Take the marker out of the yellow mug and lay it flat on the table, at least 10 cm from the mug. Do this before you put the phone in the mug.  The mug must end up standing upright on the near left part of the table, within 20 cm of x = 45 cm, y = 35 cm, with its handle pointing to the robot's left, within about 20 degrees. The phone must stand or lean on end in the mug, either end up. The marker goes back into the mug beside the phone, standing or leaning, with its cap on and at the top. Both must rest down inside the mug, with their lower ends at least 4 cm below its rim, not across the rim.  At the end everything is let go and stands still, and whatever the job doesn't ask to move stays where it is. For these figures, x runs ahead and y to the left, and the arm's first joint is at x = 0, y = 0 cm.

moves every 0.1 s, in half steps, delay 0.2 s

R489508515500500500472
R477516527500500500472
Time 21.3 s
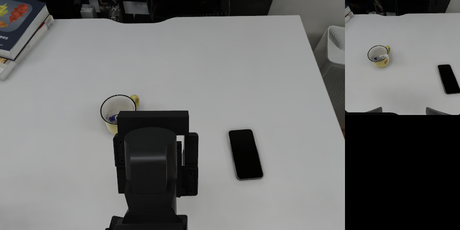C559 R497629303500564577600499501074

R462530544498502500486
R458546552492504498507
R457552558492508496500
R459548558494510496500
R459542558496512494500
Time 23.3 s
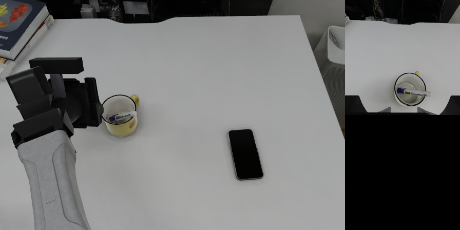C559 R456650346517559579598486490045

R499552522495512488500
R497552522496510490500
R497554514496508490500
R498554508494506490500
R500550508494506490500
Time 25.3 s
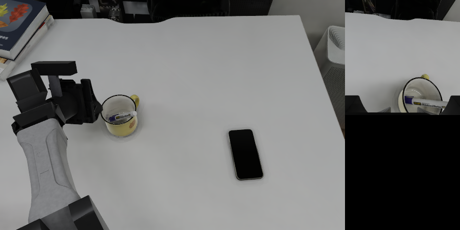C559 R452663355528558577596477482045

hold
R502502498
hold
hold
hold
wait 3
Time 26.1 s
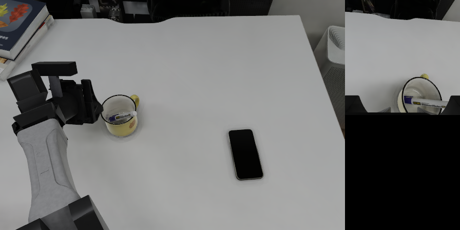C559 R453664355529558577596477482045

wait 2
R504512510
R511528522
R515546529
R523562531494500496500
R525564529492500496500
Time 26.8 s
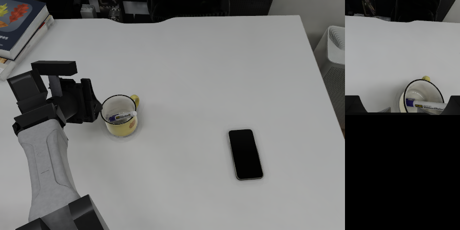C559 R452664357528556578596479481045

R517540523
R507518526
R503504528
R503504530
R507510528
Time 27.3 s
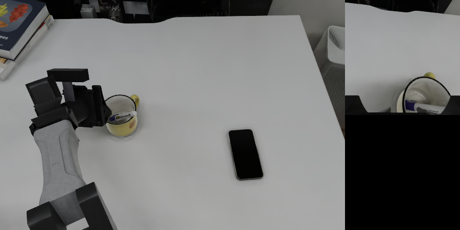C559 R455675360530558575595476480045

R507506522
R505504522
R505502524
R505506526
R505508524
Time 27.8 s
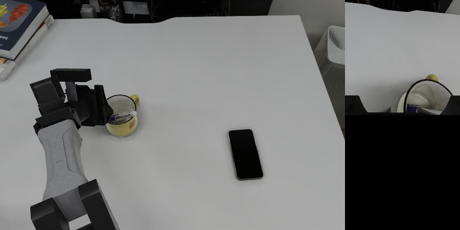C559 R456677362530558576595476480045

R505504520
R503500518
R501498516
R501498516
R501498514
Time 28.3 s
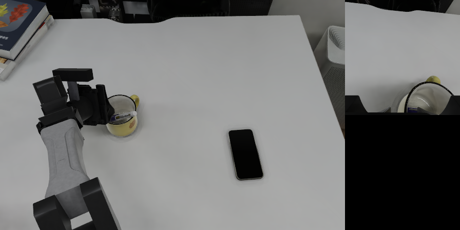C559 R456679363530558576595476480045

R503498514
R502498510
R502496508
R500496504
hold
hold
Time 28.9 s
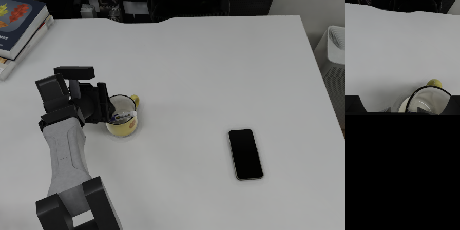C559 R457679365529558576596477481045

hold
R500500500500500500460
R500500500500500500460
R500500500500500500470
R498502498500500500491
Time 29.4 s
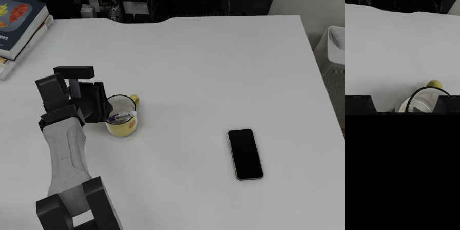C559 R457678365529558576596477482020

R498502498500500500491
R500502498500500500491
R494486490500492500491
R489470482500484500491
R482466465498470500491
R474458449498458500491
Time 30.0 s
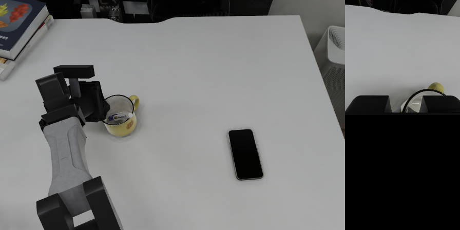C559 R457678365528557577596477483010

R469456441496448498491
R469454441498444498492
R469452443500442498492
R467450441502442498492
R467452443504442500492
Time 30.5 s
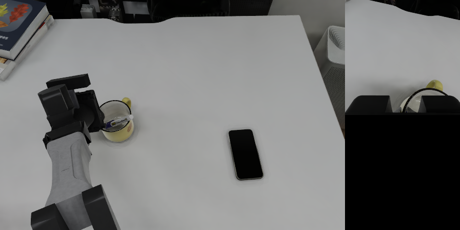C559 R453678357507560580597478507009

R469450445506442500492
R471450445506442500492
R476450447508442502493
R480448449508442502493
R482448449510444502493
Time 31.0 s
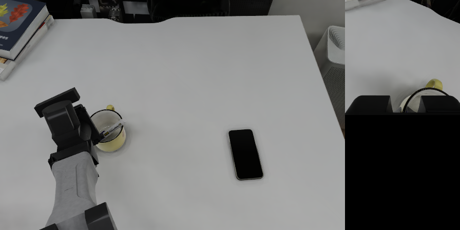C559 R447678345476562575587480544008

R482448449510444504493
R482448449512442503493
R482446451512442505493
R482446449512442505493
R482446449512440505493
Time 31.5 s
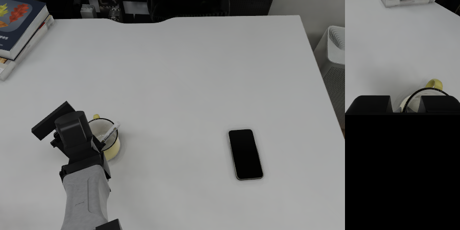C559 R446678336455563564571482568008

R482446447512440505493
R482446449512440507493
R484446449514440507493
R484446451514440509493
R484446451514440509493
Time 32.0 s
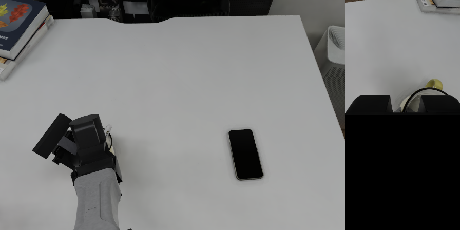C559 R444678326436563544545485588008

R482446453515438511493
R478444459515440513493
R478446463517440513493
R477450471519440515493
R479454485523440515493
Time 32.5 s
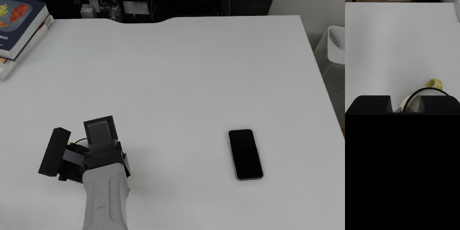C559 R445677315424563517513490599008

R482460493527440517493
R482466495527444517493
R482472497527446519493
R482472505525460519493
R482478511525470517493
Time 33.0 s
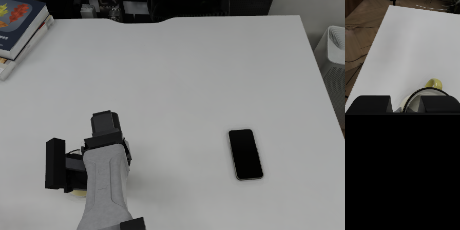C559 R444676307422561488479493598008

R486482509519476515493
R488486505515478513493
R488486505513484513493
R490492504511488512493
R492496504508490510493
